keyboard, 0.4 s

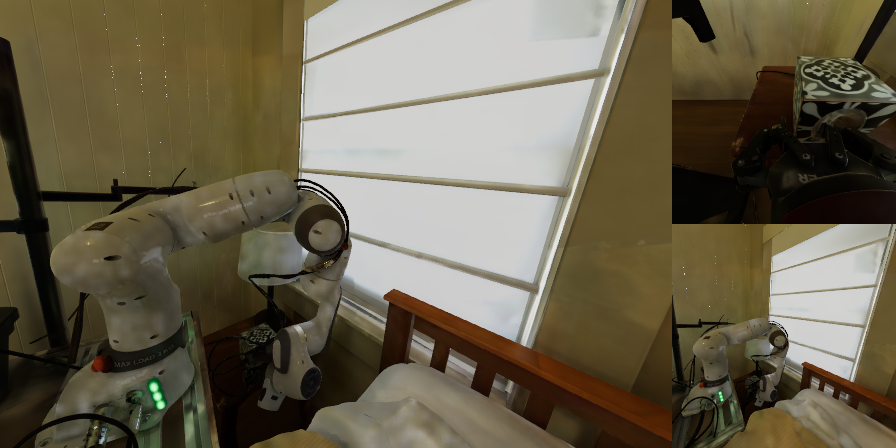R -245 695 646, -65 49 58, 66 -1 75, 56. Camera 450, 2 22 98, 100 -8 0

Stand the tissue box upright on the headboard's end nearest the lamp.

> x1
